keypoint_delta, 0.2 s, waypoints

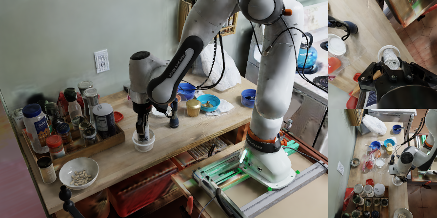R -82 829 954, -1 100 0, -14 0 -99, 51. Camera 915, 0 60 80, 100 0 0

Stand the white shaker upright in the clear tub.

R500500500496500466506500533
